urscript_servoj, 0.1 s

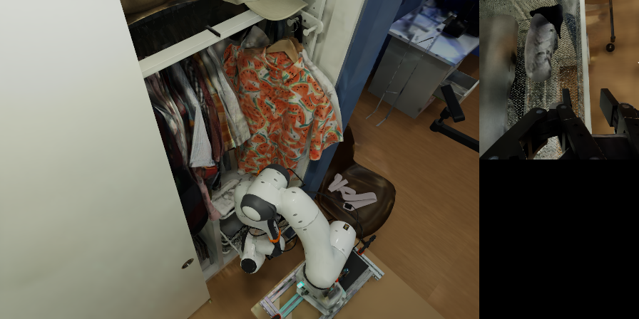R joints 16 45 5 -146 -104 134 42, 286 3 -152, 26 -59 -76, -96 -5 -28, 36. Camera -71 483 1409, 45 -37 -81, -64 -77 0
servoj([0.2788, 0.7891, 0.0868, -2.5563, -1.8189, 2.3347, 0.7312])
rq_move(151)

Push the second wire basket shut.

servoj([0.2825, 0.9291, 0.1019, -2.4810, -1.8783, 2.3251, 0.8863])
rq_move(179)
